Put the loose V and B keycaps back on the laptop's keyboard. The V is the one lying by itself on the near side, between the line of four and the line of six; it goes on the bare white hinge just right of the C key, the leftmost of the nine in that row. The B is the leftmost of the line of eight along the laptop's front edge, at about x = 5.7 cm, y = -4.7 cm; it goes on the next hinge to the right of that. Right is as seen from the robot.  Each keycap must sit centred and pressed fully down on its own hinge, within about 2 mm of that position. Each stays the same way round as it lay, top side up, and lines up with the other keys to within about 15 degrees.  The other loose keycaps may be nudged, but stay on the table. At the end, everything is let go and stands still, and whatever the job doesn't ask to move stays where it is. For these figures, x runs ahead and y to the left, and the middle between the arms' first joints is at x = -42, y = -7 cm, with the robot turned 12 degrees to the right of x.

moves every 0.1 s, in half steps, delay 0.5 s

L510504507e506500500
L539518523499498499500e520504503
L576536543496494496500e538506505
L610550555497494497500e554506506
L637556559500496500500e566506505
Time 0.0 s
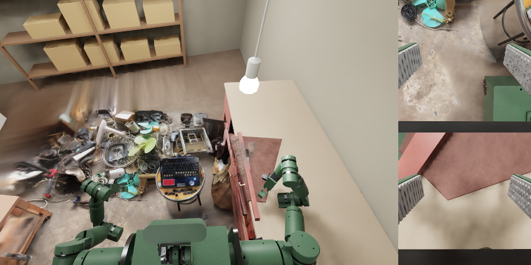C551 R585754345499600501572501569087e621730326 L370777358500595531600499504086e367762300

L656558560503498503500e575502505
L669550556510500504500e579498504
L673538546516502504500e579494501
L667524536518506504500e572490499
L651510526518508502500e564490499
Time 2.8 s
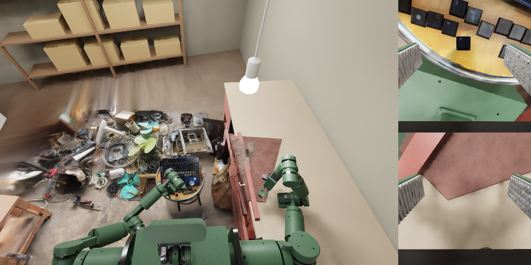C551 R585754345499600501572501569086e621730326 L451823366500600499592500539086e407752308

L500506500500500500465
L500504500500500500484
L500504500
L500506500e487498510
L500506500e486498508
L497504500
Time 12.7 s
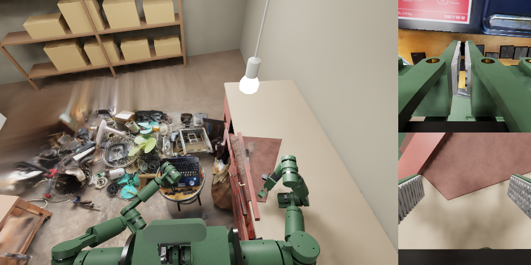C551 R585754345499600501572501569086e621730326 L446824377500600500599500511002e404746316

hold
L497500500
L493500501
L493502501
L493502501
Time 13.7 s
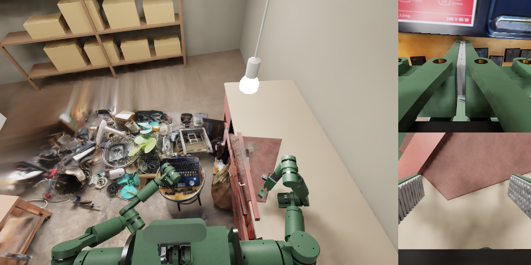C551 R585754345499600501572501569086e621730326 L445826377500600500599500511000e402747316

L496502501
L496500501
L494500500
hold
hold
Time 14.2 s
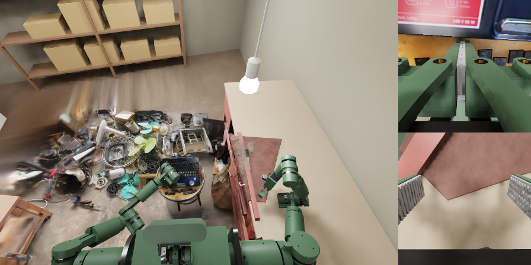C551 R585754345499600501572501569086e621730326 L443826377500600500599500511000e401747316

L500498500
L500494500
L501494499500500500521
L504494499500500500521
L504496499500500500516
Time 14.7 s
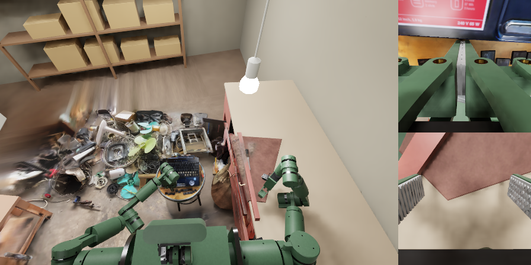C551 R585754345499600501572501569086e621730326 L442826378500600500599500511000e400747316

hold
hold
hold
L500502500
L500504500
L500506500
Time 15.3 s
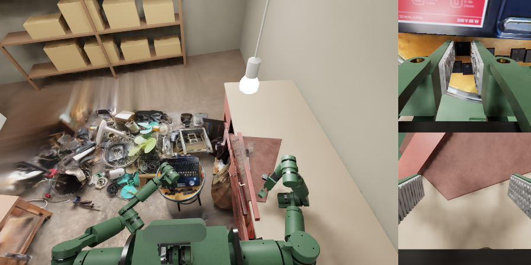C551 R585754345499600501572501569086e621730326 L443825377500600500599500510019e401747316

L500506500
L500504500
L500504500
L500502500500498500495
L500500500500498500495
L500500500499500499495
L500502500499500499495
L500500500500500500495
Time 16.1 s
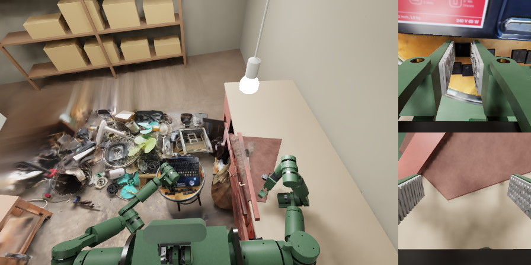C551 R585754345499600501572501569086e621730326 L443826377500600500599500511019e401747316

L500500500500500500495
L500496500500500500509
L500492500
L500486500
L500480500
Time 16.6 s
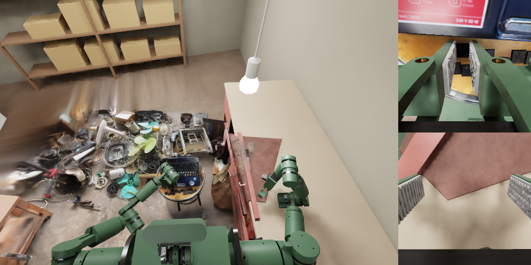C551 R585754345499600501572501569086e621730326 L443826377500600499599500511015e401747316

L501478501
L501478501
L501478501
L501478501
L501478501
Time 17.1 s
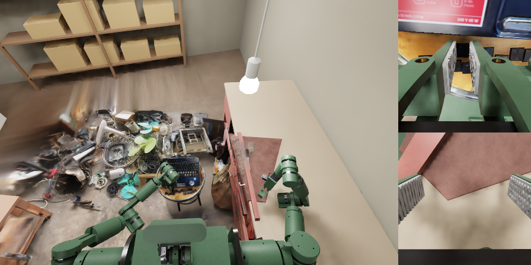C551 R585754345499600501572501569086e621730326 L443824377500600499599500511015e401747316

L500478500
L500478500
L501478501
L501486501
hold
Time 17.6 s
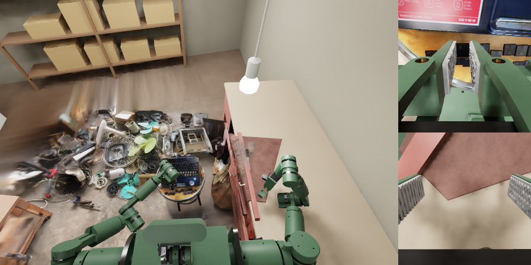C551 R585754345499600501572501569086e621730326 L443818377500600499599500511015e401746317

hold
hold
L506500511508500500500
L508500523516502502500
L508502523517504503500
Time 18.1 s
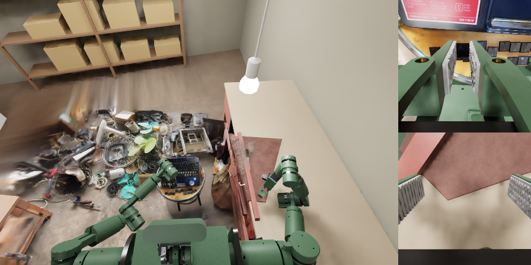C551 R585754345499600501572501569086e621730326 L443813377500600499599500511015e401745318

L510500521517504503500
L510502521517502503500
L510502524517502503500
L508500523517504503500
L510500521517504503500
L510502521517502503500
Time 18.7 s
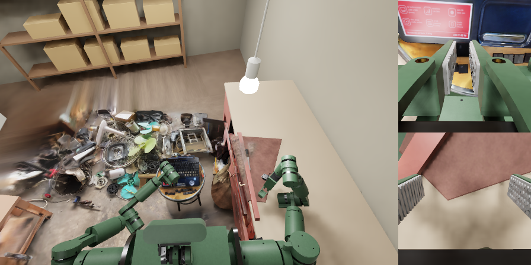C551 R585754345499600501572501569086e621730326 L445813382499599511600500509015e401747316

L510502521517502503500
L508500523517502503500
L508500523514504503500
L504502513507502501500e514512483
L504494510e524502488
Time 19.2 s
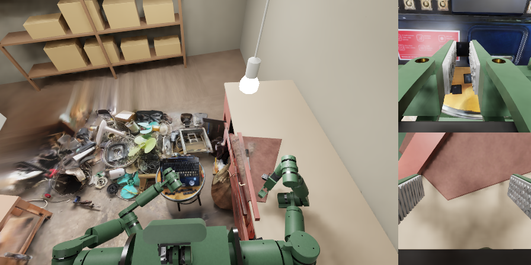C551 R585754345499600501572501569086e621730326 L448813389496596528600502507015e400750313

L511490514
L510486521
L510484521
L510484521
L510484521
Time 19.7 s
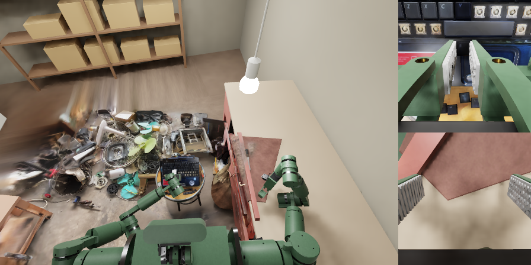C551 R585754345499600501572501569086e621730326 L450812394495592539600503505015e401753311

L508484523
L510484521
L506490511
L500496503
hold
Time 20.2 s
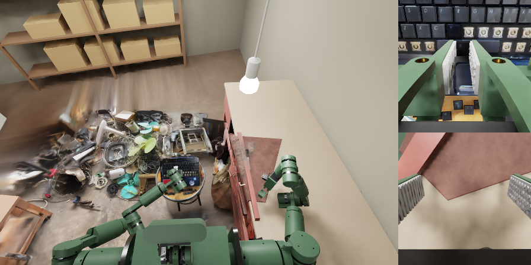C551 R585754345499600501572501569086e621730326 L452809399495592539600503505015e405748314

hold
hold
L499508504501500501507
L500514508
L500512506
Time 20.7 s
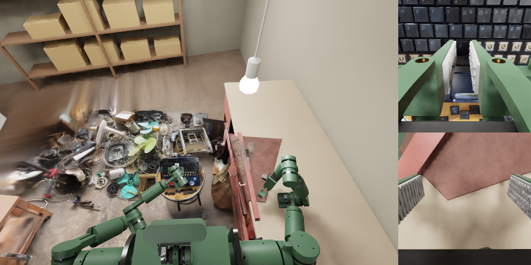C551 R585754345499600501572501569086e621730326 L454806403495592539600503505015e407744316

L500506503
L500504503
L499506504
L499506504
L500504503
hold
L500502503
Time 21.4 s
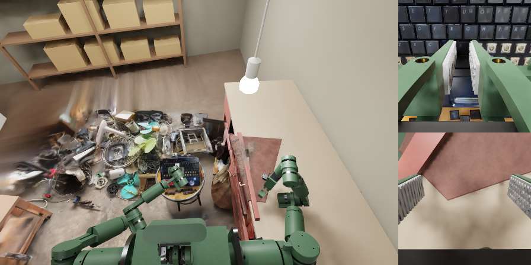C551 R585754345499600501572501569086e621730326 L454809404495592539600504505015e407744316

Le491496506
Le491496506
L499498501500500500514
L500500500500500500506
L500500500
L500502503
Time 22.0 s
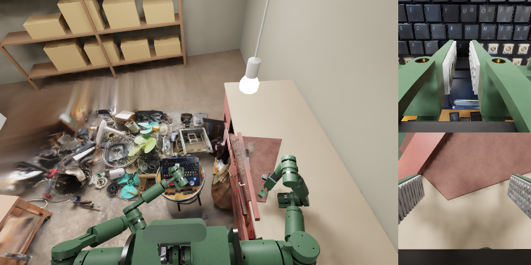C551 R585754345499600501572501569086e621730326 L454810404495592539600504505015e407744317

hold
hold
hold
L501496499
L501492496
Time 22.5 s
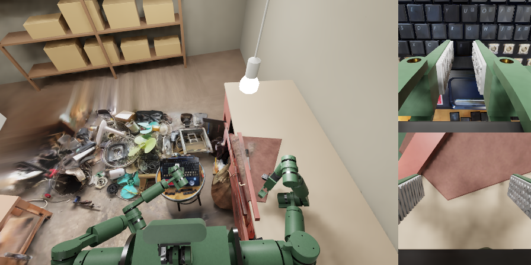C551 R585754345499600501572501569086e621730326 L454810404494592539600504505022e406744317

L500484494500500500538
L501478493501500499538
L503476494501500499528
L501476493500500500510
L501474493
L503476494
L503476494
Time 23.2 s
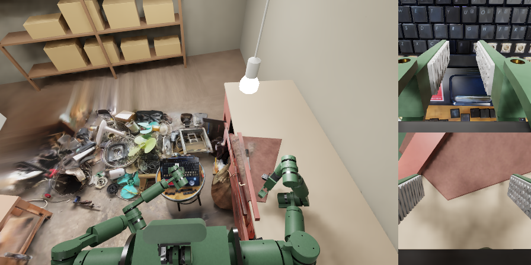C551 R585754345499600501572501569086e621730326 L454807403495592539600503505040e406744317

L501474493
L501486496
hold
hold
hold
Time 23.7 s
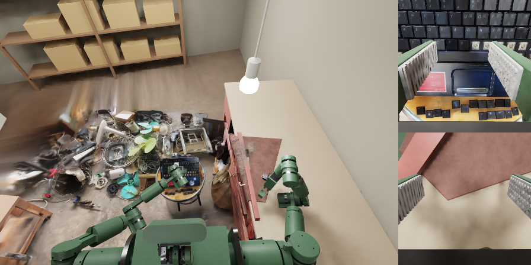C551 R585754345499600501572501569086e621730326 L454801401495592539600503506058e407743317

hold
hold
hold
hold
hold
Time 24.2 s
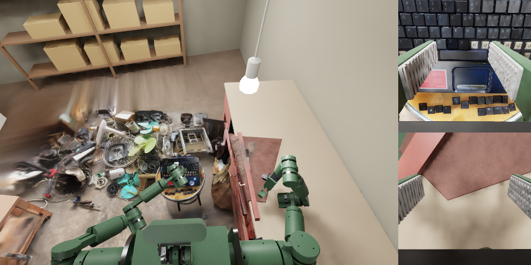C551 R585754345499600501572501569086e621730326 L454798401495592540600503506058e407743318

hold
hold
hold
hold
hold
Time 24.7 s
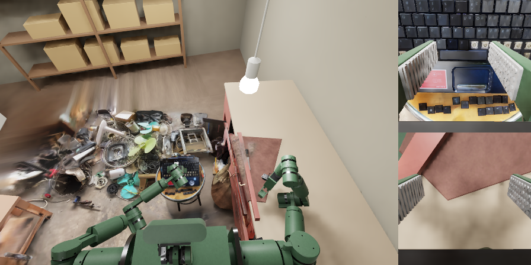C551 R585754345499600501572501569086e621730326 L454798401495592540600503506058e407743318

done
